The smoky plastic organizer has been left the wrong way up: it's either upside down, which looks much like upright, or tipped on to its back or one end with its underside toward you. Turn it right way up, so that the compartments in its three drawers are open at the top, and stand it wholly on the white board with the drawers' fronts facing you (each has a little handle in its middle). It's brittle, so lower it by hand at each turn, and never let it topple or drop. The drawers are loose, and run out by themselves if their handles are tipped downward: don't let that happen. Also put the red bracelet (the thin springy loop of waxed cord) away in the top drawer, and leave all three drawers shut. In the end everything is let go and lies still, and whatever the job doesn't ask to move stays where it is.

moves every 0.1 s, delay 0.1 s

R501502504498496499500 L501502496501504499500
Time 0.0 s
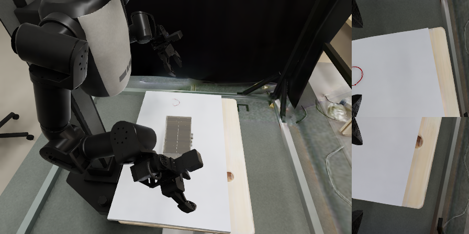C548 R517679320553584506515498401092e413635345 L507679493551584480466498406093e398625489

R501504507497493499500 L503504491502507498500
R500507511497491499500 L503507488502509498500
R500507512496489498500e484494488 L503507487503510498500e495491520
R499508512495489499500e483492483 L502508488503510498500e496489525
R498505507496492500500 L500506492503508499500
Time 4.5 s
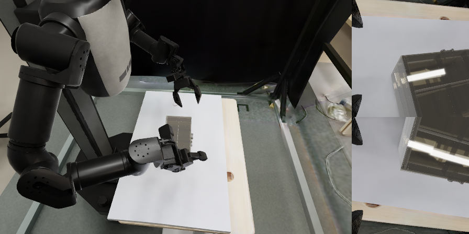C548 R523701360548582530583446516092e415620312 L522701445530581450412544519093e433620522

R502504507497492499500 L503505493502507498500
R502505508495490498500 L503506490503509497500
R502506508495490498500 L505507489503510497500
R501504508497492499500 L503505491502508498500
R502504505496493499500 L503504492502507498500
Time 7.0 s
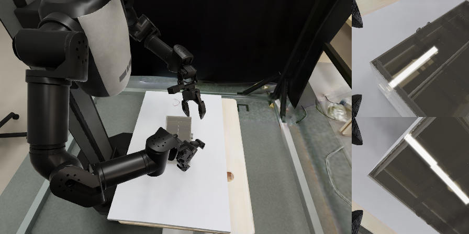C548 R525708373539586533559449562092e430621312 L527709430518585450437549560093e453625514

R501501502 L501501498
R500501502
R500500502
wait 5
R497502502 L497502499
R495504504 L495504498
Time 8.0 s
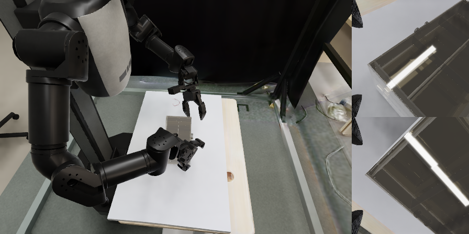C548 R526708373540586533558449564092e431621312 L527709429517585449438549562093e454625513

R491506508501501500500 L493507496500501500500
R490507509 L492507495500502499500
R492505507 L494505497
R494504506500501501500 L494505497
R495504506 L495505496
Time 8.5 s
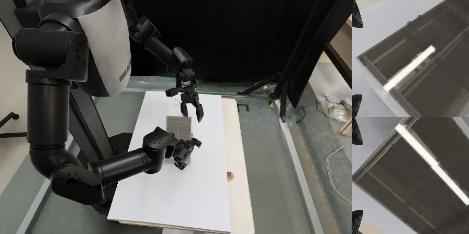C548 R523711376540586532559449563092e429622313 L524711427516584449440549563093e453625512

R492505507 L494505496501501501500
R494503507 L497503495
R497501508 L500501494
R498501509 L500501494
R498501505 L501501497
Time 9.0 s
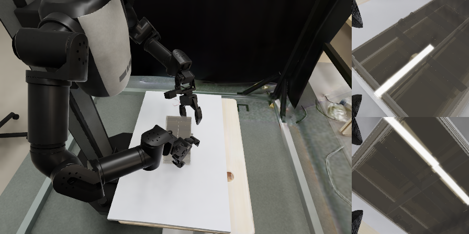C548 R521712380540586532559449563092e428624315 L522713424515585449440549564093e453627511

R499501504 L501501498
R500501505 L501500497
R500500506 L500500496
R500499505 L500499496
R499499505 L500498496
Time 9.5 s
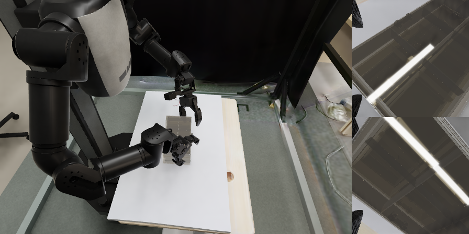C548 R520713381540586532559450563092e428625317 L522713423515585450440548564093e453627509

R498498507 L500497495
R498498508 L499497494
R498497510 L499496492
R498497510 L499496492
R497497511 L498495491
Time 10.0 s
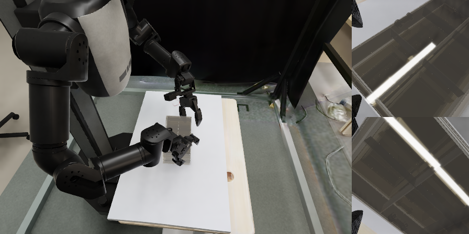C548 R521713381540587530560451563093e428625317 L522713423515586451440547564093e453627509

R497496513 L498495490
R497496515 L497494488
R497496516 L497493487
R497495518503499499500 L496493486497501499500
R496495517503499499500 L496493485496501499500
